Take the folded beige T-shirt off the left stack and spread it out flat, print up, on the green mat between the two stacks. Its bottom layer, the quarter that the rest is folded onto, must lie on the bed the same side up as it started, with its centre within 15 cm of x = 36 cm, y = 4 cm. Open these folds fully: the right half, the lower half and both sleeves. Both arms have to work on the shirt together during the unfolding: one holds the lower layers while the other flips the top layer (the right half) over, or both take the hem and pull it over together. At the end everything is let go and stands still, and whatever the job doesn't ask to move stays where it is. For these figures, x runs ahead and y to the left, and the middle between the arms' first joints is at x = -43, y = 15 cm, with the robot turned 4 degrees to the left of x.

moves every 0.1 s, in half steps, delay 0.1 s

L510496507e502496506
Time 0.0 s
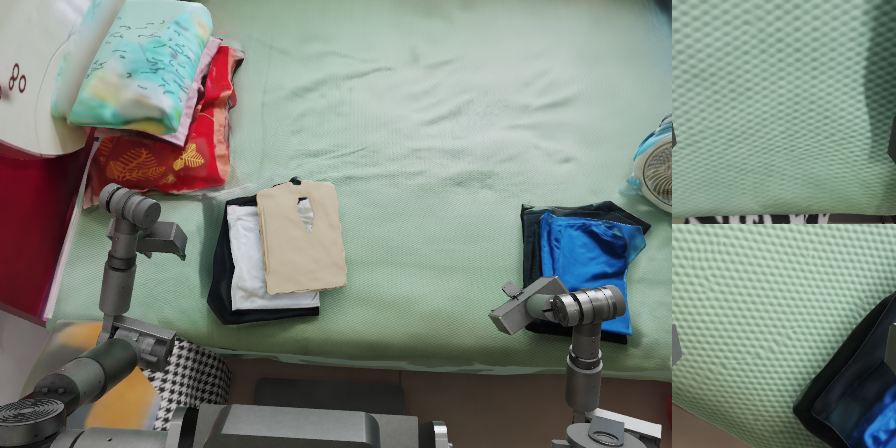C564 R605778331503595532581479554080e630763260 L394779360501600500600499493080e384755303

L537484528e509482526
R500502496 L577468550504500498500e522464547
L607452565506500500500e533448564
L628438570506498502500e542428578
L640428567508498506500e550412582
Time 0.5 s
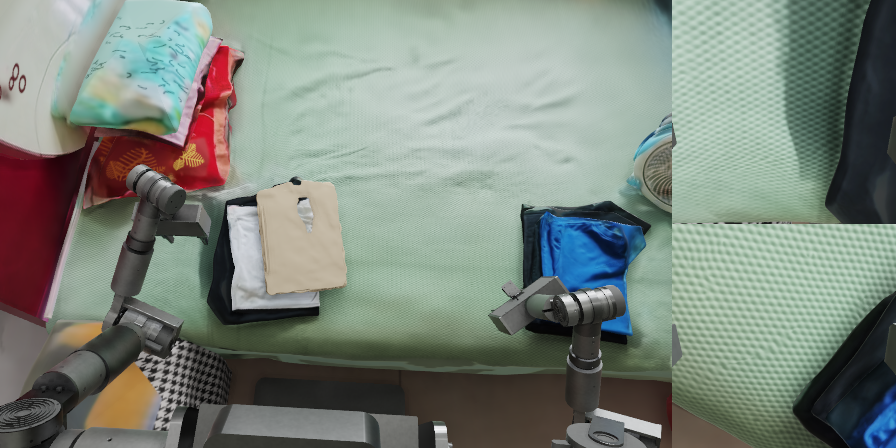C564 R605778331503595532581479554080e630763260 L412772370501600501600499495080e389746313

L639418561510494509500e554398581
L631418550511492511500e556390573
L612420540513490513500e553388561
L590428532513486513500e549394550
L567434527515486513500e542406536
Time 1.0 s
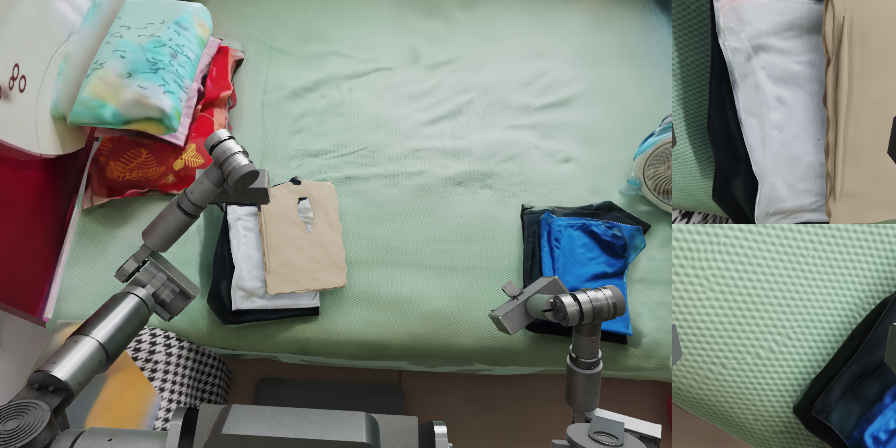C564 R605778331503595532581479554080e630763260 L446754383492599509600507505080e402722331

L545450520513488511500e531426524
L525470513508494508500e519456513
L506486508e506482506
L500496502
hold
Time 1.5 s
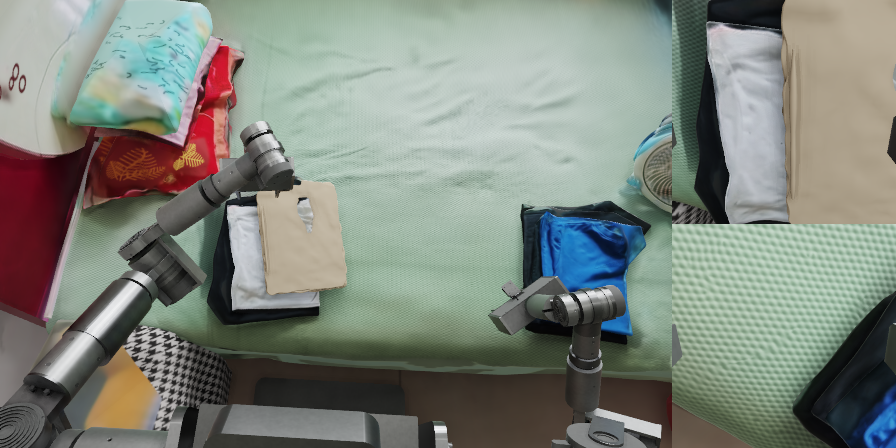C564 R605778331503595532581479554080e630763260 L455745386484598515598514512080e409710335

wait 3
L497536488e492528492
L500610452502496502500e478592469
L504664412e469636445
L506640412498502498500e473616445
L500566454e485556471
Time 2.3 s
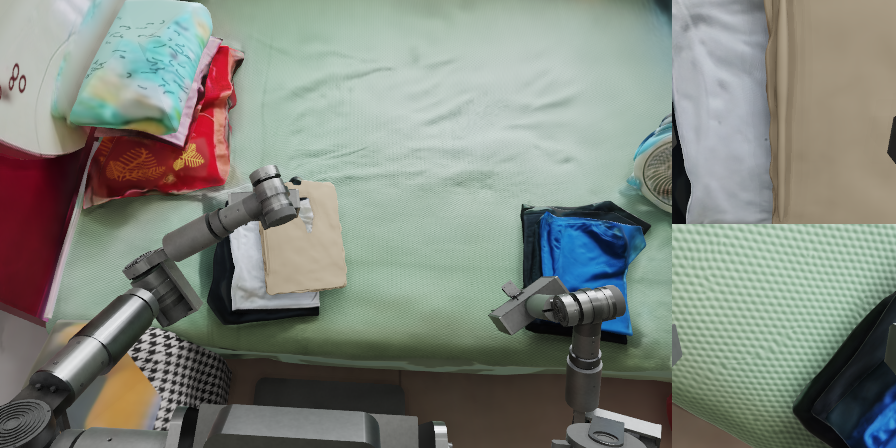C564 R605778331503595532581479554080e630763260 L456766375484597517598513514080e406724330

L497518486
hold
hold
hold
L498506502500500500472
L496512502500500500472
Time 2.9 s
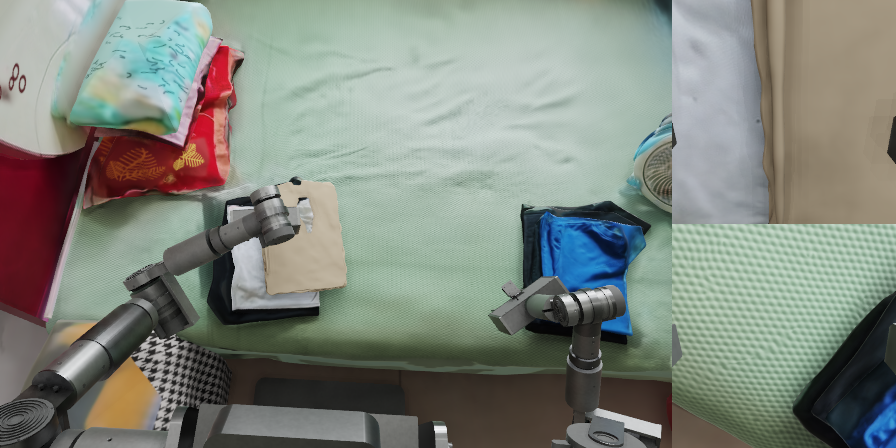C564 R605778331503595532581479554080e630763260 L456772371485598516598513513071e404731326

L494512502500498502490
L494512500e507518488
L496510500e509520486
L502508498
L502508500500502498477
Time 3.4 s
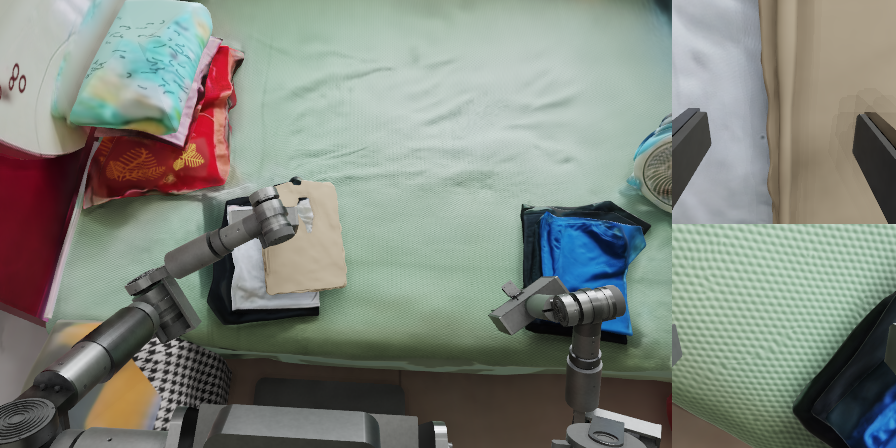C564 R605778331503595532581479554080e630763260 L455774372484597517598513515053e404734325

L500508500500502500477
L496508500500500500493
L498506500
L498508500e509512490
L500506500e513512489
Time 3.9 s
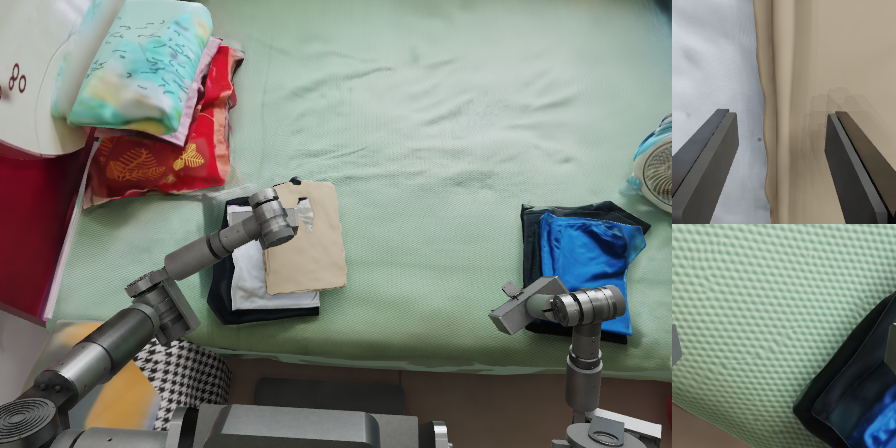C564 R605778331503595532581479554080e630763260 L454776372485597517598513514032e404735324

L502506498
L502506500
L500504500
L500504500
L500504500
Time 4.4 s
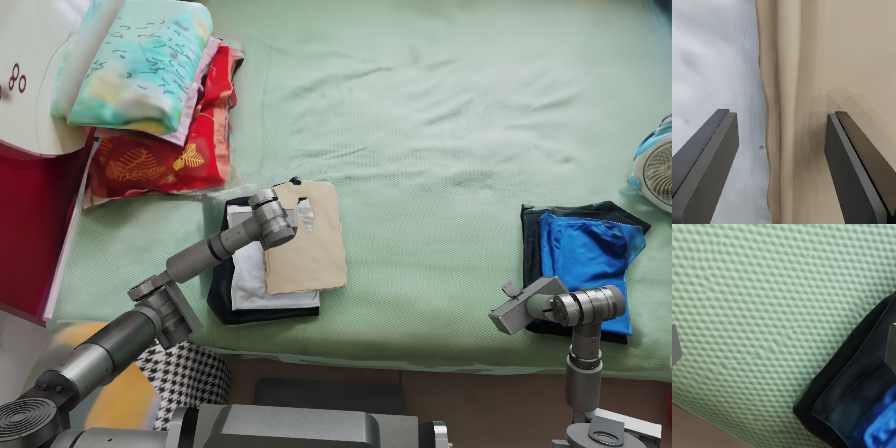C564 R605778331503595532581479554080e630763260 L454777372485597517598513514032e405737323

L498506500
L498506500
L500504500
L500504500
L500506500e508508494
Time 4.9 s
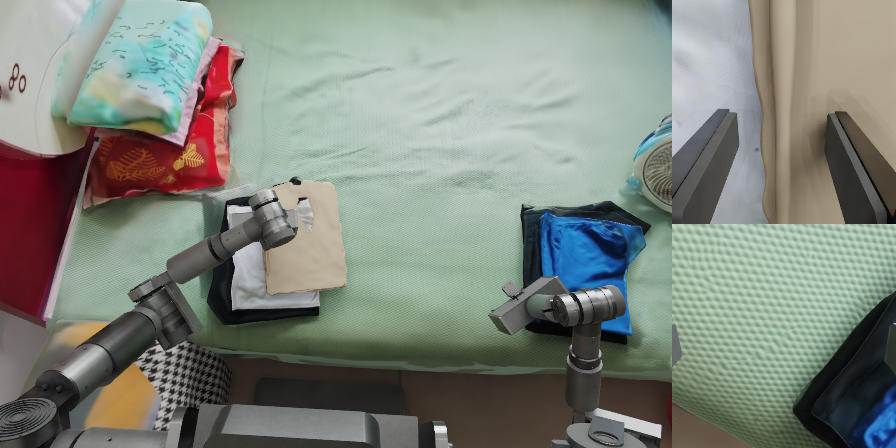C564 R605778331503595532581479554080e630763260 L455778372485597517598513514032e405737322

Le510506494
hold
hold
hold
L500500500500500500468
